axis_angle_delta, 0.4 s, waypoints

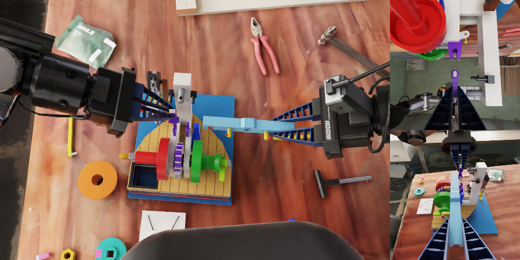R 331 -167 258, 13 85 -50, 99 -15 0, 18. L 381 23 245, -13 -86 -50, 99 -15 -1, 8. Camera 134 -7 775, 37 -3 -93, -7 -100 0

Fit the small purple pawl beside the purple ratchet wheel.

right position: 0.0 0.0 0.0; rotation: -0.67 0.06 0.74 0.1; gripper: 0.3
left position: -0.3 -1.3 -1.8; rotation: -0.22 -0.29 -0.93 0.3; gripper: 0.0
